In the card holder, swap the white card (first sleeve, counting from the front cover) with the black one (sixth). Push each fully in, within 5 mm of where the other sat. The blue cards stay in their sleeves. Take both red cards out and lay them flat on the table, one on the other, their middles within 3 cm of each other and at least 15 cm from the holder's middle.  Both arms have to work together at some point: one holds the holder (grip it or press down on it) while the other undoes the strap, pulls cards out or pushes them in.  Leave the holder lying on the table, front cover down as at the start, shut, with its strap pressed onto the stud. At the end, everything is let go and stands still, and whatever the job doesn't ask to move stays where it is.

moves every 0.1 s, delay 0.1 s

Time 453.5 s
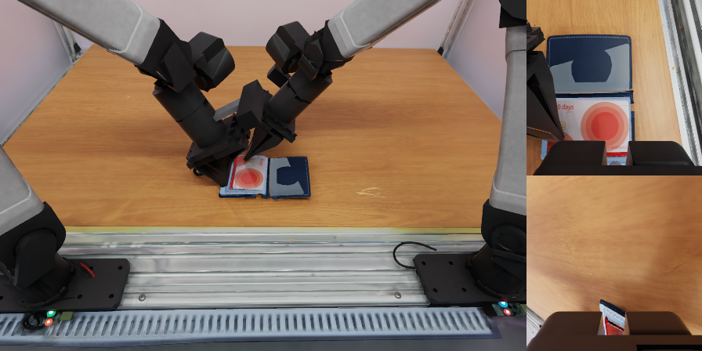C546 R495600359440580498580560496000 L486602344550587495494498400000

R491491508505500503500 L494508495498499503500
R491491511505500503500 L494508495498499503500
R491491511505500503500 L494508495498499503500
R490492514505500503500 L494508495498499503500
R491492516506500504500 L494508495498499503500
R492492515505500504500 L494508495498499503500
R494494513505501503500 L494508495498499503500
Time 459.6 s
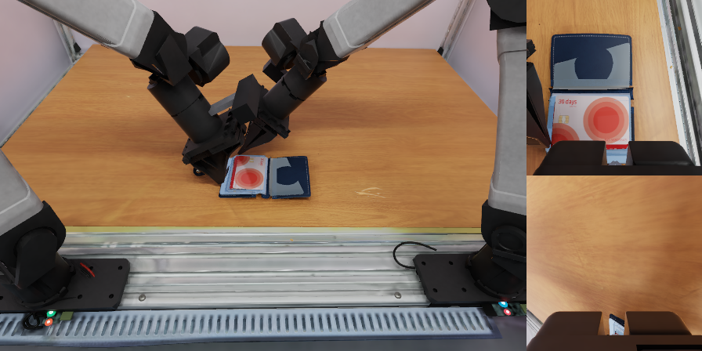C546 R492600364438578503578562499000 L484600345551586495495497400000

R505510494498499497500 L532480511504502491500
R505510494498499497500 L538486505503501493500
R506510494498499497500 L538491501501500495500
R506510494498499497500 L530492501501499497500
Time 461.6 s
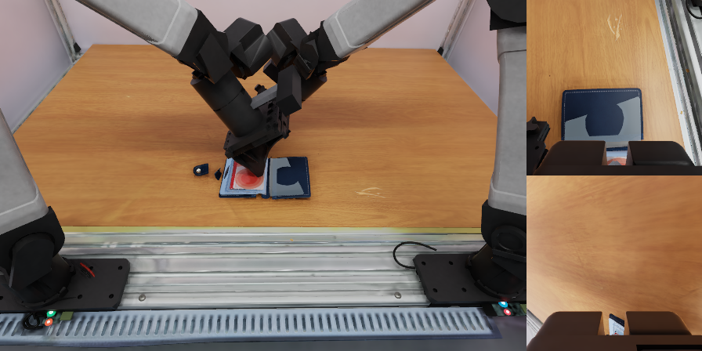C546 R492600364438578502578562499000 L502598347556583496494499400000

R506510495499499497500 L505494503
R506510495499499497500 L504495502
R506510495498499497500 L503495501
R506510494498499497500 L503495502
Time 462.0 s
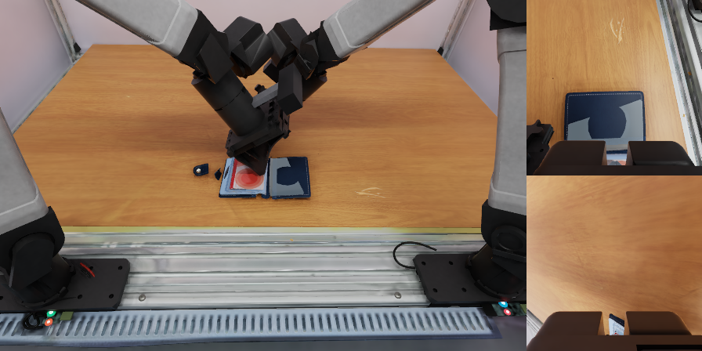C546 R492600364438578502578562499000 L503598347556583497495500400000

R505510494499499497500 L502496502
R505510494499499497500 L502496502
R506510494498499497500 L502496501
R507510495498500497500 L501496501
R506510495498499497500 L501497501
R506510494498499497500 L501497501
R505510494499499497500 L500497501
R505510494499499497500 L500497501
R506510494498499497500
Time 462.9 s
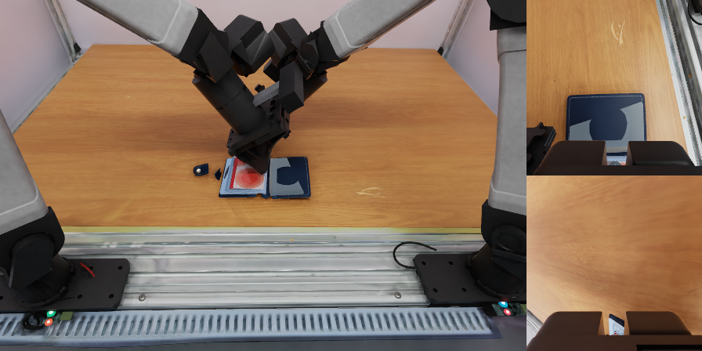C546 R492600364438578502578562498000 L503597348557582497495501400000

R506510495498499497500
R506510495499499497500
R505510495499499497500
R506511494498499496500 L500501500
R507512494498499496500 L501500501
R506513495498500496500 L501502501
R507514495498500496500 L500504500499500501500
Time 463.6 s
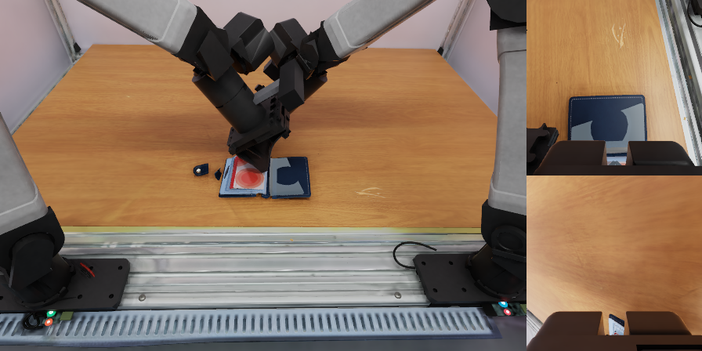C546 R492600364438578502578562498000 L504596348558582498495501400000

R507514495498500496500 L498507499
R507514495498500496500 L498509499498500502500
R507515495498500495500 L498509498498500502500
R507515494498500495500 L498508498498500502500
R507514495498500496500 L498508498498500502500
R507514495498500496500 L498508499498500502500
R507514495498500496500 L498508499498500502500
R507515495498500495500 L498508499498500502500
R507515494498499495500 L498507499
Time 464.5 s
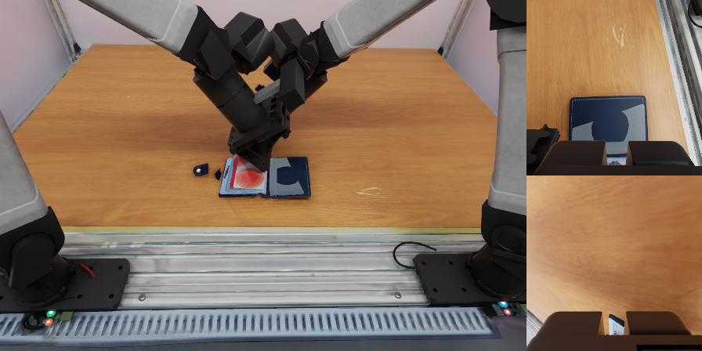C546 R492600364438578502578562498000 L504597348557582498495501400000

R507514495498500496500 L499504499
R507514495498500496500 L500502499
R507514495498499496500
R507514494498499495500
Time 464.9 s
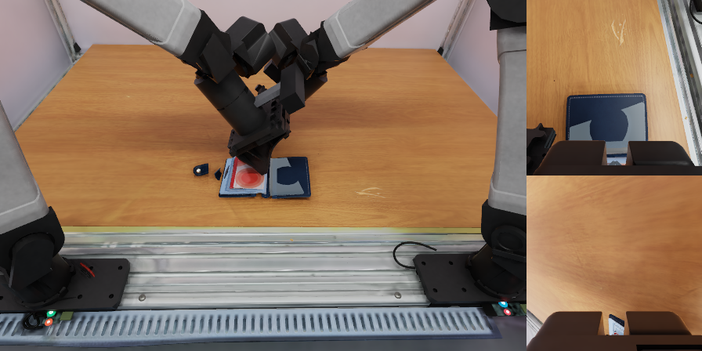C546 R492600364438578502578562498000 L504598348556582497495500400000

R506514495499499496500
R507514495499499496500
R507514495498499496500
R507515495498499495500
R506514495498499496500
R506514495499499496500 L501500501
R507514495499499496500 L501500501
R507514495498499496500
R507514495498499495500
R507514495498499496500
R506514495499499496500
R506514495499499496500
R507514495498499496500
R507514495498499495500
R507514495498499496500
R506514495499499496500
R506514495498499496500
R507514495498499496500
R507514495498499496500
R506514495499499496500
R506514495499499496500
R507514495498499496500
R507514495498499495500 L500501500
R506514495498499496500 L500502500
R506514495499499496500 L500503500499500501500
R506514495499499496500 L499504499
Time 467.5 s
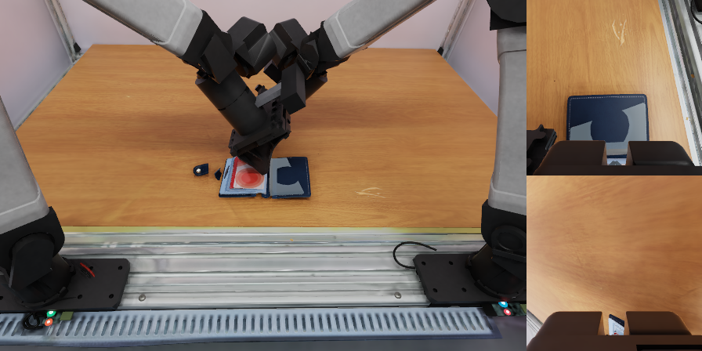C546 R492600364438578502578562498000 L504598348556583497495500400000

R507514495498499496500 L499504499
R507515495498500495500 L499503499
R507514495499500495500 L498504499
R507514496499500495500 L498506499
R507514496499500495500 L497507498
R506514496499499496500 L496508497
R506514496499500496500 L496510496
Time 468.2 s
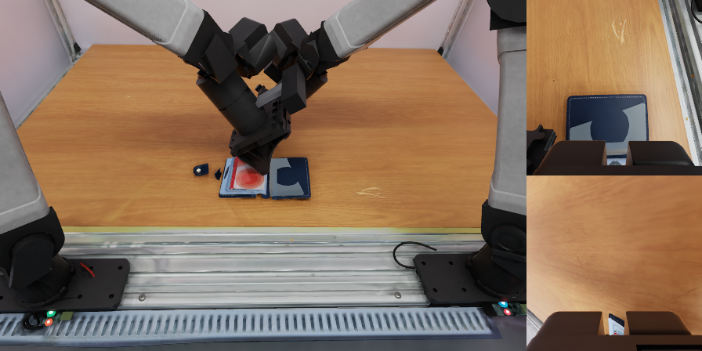C546 R492600364438578502578562498000 L504598348556583496495499400000

R506514496499500495500 L494511495
R507515495498500495500 L492513493
R507515495499500495500 L491514493
R506514496499500495500 L492515492
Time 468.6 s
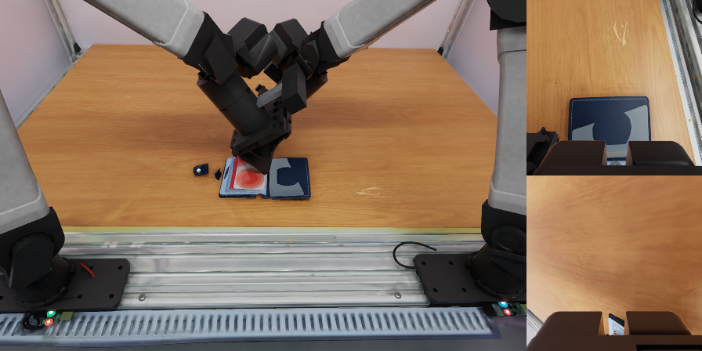C546 R492600364438578502578562498000 L505598349557582497495500400000

R507515495499500495500 L493516492498500502500
R506514496499500495500 L493517492498500503500
R506514496499500495500 L494518492498500503500
R506514496499500495500 L494519492498500503500
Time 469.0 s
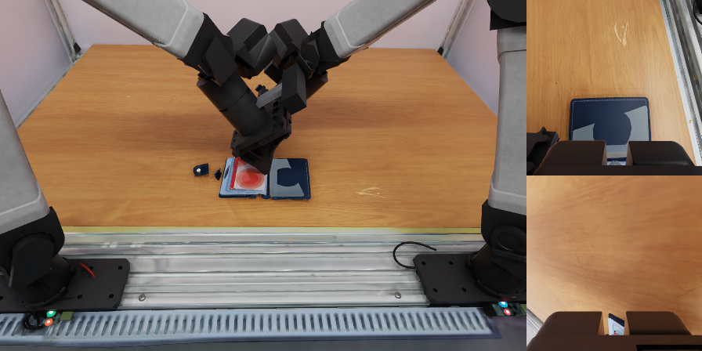C546 R492600364438578502578562498000 L505598349558582497495500400000

R506514496499499495500 L494520492498500503500
R506514496499499495500 L494520492498501503500
R506514496499500495500 L493520491498501504500
R506514496499499495500 L493519491498501504500
